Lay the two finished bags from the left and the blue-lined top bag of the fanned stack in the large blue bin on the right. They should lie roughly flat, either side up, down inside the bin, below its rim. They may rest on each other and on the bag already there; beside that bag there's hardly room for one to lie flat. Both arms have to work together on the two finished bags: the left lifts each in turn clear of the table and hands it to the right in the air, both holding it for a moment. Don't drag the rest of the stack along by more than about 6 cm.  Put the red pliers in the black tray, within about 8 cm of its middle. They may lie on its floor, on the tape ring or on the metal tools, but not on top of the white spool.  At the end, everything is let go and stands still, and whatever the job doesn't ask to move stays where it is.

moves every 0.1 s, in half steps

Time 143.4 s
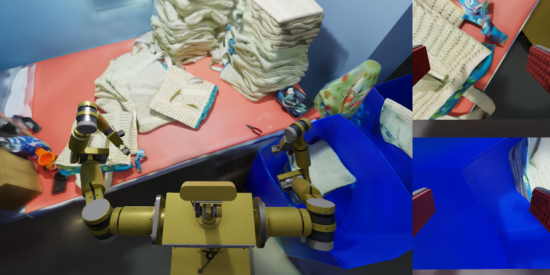C562 R607803381500600503600500500085e619775334 L391753367502600501572499431085e352726347

R500500500499506503500e504498500
R497500504497520511500e521492500
R498496508494536522500e536486499
R496486509493544529500e544482497
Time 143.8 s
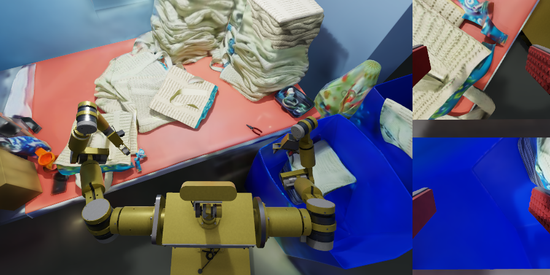C562 R606803381488599501597512479084e624773334 L391753367502600501573499431084e352726346

R494478510491546530500e545482496
R493476508492538527500e539482497
R497482506494524519500e526488497
R500492504497508506500e509494500
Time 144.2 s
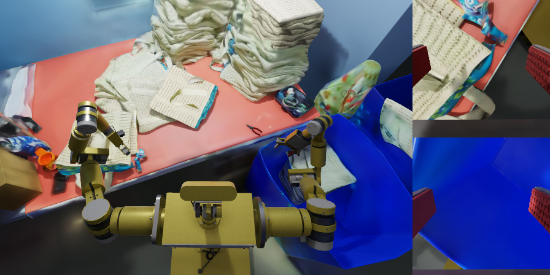C562 R605799383471596501586526455084e630771333 L391753367502600501573499431084e352726346

hold
hold
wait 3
R499498503500504500500e496502502
R493496513501514502500e489502504
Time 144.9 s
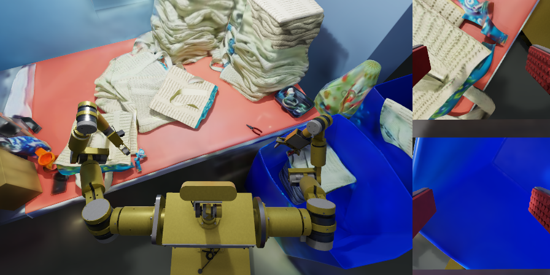C562 R605798384471596502584526453084e630770334 L391753367502600501573499431084e352726346

R486492528500526504500e476500511
R481486540499536507500e464498517
R476482547498544508500e454498520
R470478553497554511500e446494523
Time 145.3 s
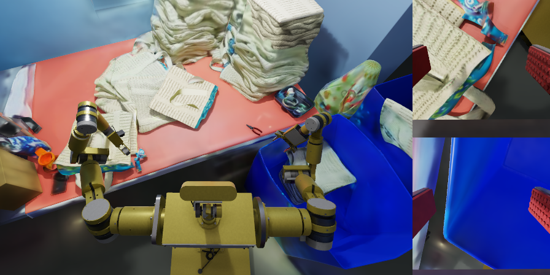C562 R601795393468594510564529429084e622770337 L391753367502600501573499431084e352726346

R467476557496560514500e439494522
R464476556493562515500e433490523
R461476553490564519500e427486524
R458476548488564520500e425482521
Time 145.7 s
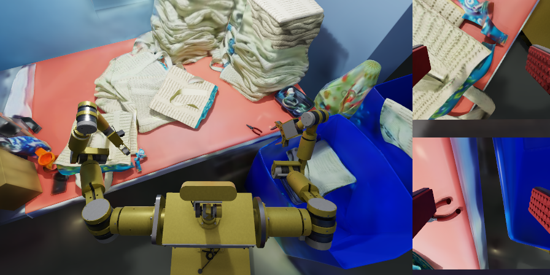C562 R594790405464591521518529406084e607767342 L391753367502600501573499431084e352726346

R458476544486564519500e425478521
R458478536484560520500e427476517
R457480530484556520500e430474513
R461482524482552517500e434474509
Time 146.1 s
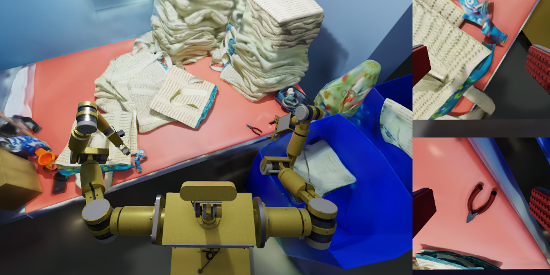C562 R587787412463589526474517405084e594763345 L391753367502600501573499431084e352726346

R461486517484546516500e439474506
R463488511487538514500e446478502
R470490507487532509500e460482501
R478492505490522508500e471484502
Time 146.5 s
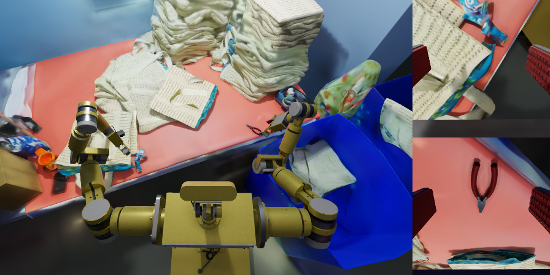C562 R579784415462588528444502417084e582758346 L391753367502600501573499431084e352726346

R488496502496512505500e482490501
R493498499e493496499
R497500499
hold
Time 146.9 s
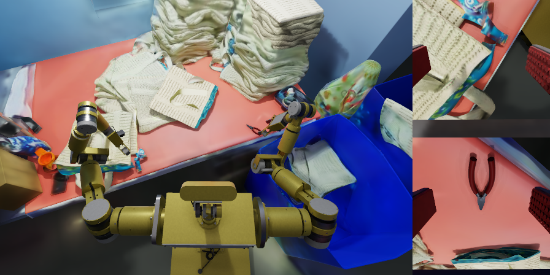C562 R578784415462588528441500420084e581759345 L391753367502600501573499431084e352726346

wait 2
R491524512e510518492
R466574530500504500500e524556473
R459588525e527562467
R481548503e514530483
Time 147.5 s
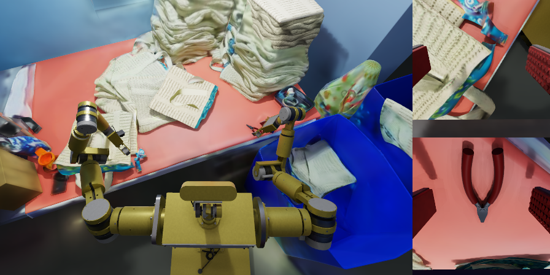C562 R572796420463588529439500421084e584766341 L391753367502600501573499431084e352726346

R499510498
hold
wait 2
R500500500500500500460
R500500500500500500460
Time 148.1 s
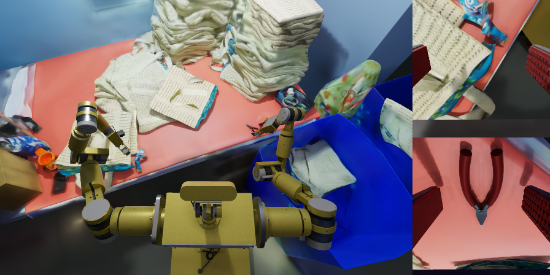C562 R571796420463588529439500421075e584767341 L391753367502600501573499431084e352726346

R500500500500500500460
R500500500500500500460
R500500500500500500462
R500500500500500500463
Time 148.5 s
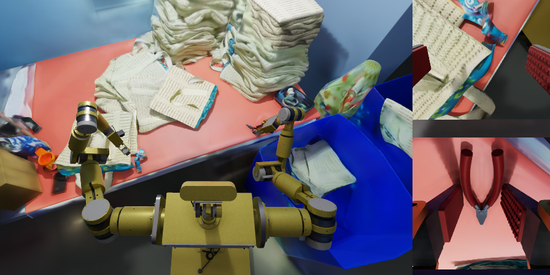C562 R571796420463588529439500421038e584767341 L391753367502600501573499431084e352726346

R500500500500500500463
R500488500
R500476500
R500472500e530494513
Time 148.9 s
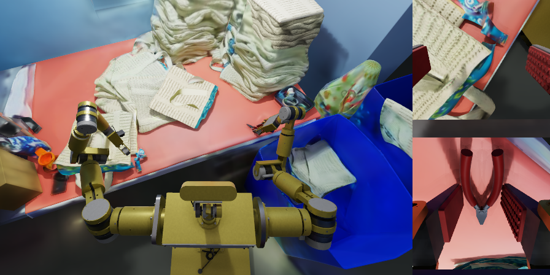C562 R571793420463588529439500421038e585765342 L391753367502600501573499431084e352726346

R500472500e541496512
R505486502
hold
hold
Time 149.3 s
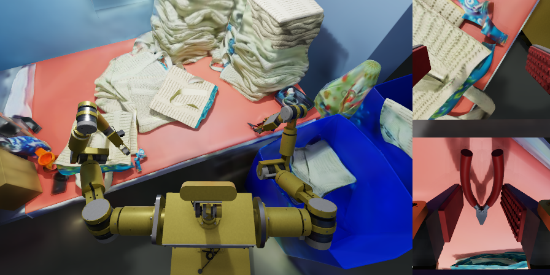C562 R572790420463588529439500421038e591764344 L391753367502600501573499431084e352726346

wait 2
R521494518500506500490e511490508
R574476564502520499490e542466527
R640450610506538499490e578438542
R688426627509548500490e597416545
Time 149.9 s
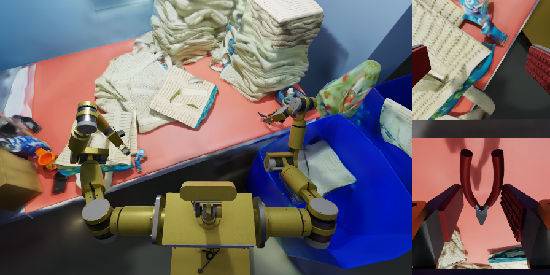C562 R587785433468588536428502431038e598758348 L391753367502600501573499431084e352726346

R702412615511550503490e600404537
R681416585511544508490e585414522
R619442547508526507490e554444511
R546476514504510503490e520478503
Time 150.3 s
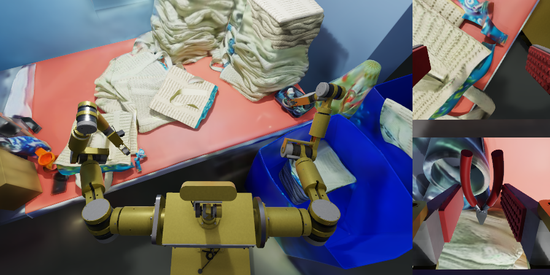C562 R624769453478583551410503457038e616741354 L391753367502600501573499431084e352726346

R507496501
hold
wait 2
R506500506e503494501
R523500522501506502490e508482502
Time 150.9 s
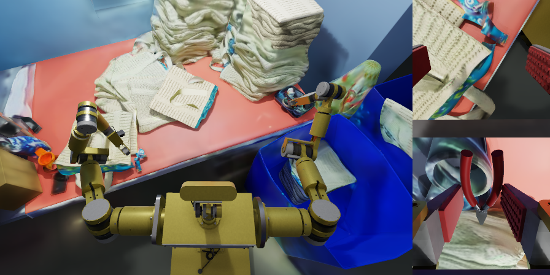C562 R625769454478583551409502458038e617739354 L391753367502600501573499431084e352726346

R544498535501512502490e514470504
R558500543502514504490e519458506
R565500549504516503490e521452505
R566502546504516503490e523448504
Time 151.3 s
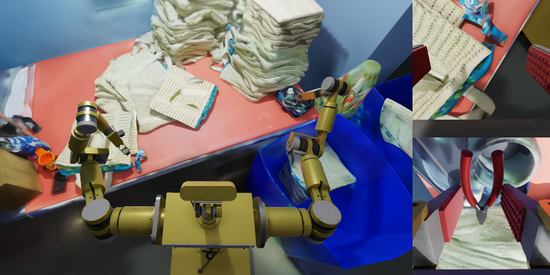C562 R638769464483582555405501469037e620730355 L391753367502600501573499431084e352726346

R560504538502514504490e522448502
R549504528502512504490e520454498
R536504519504508503490e512468498
R520502512e506482499
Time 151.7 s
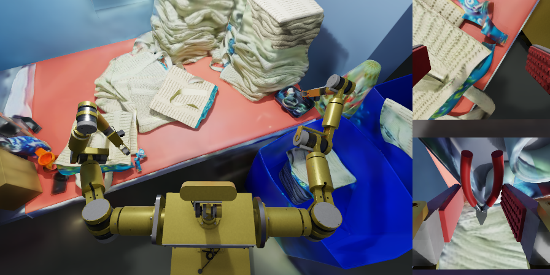C562 R648771470485580558403500476037e624722355 L391753367502600501573499431084e352726346

R505502504e504492500
hold
hold
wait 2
R497542504e497526499
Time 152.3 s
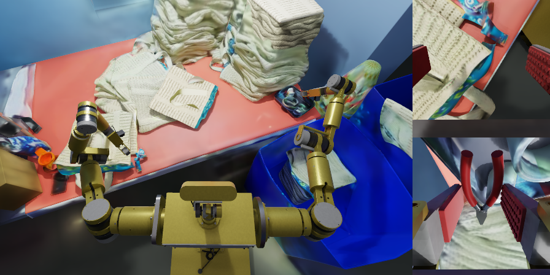C562 R648772470486580559403500476037e625722355 L391753367502600501573499431084e352726346

R496622509e497568495
R496638505e498572492
R498572496e500534496
R499514498
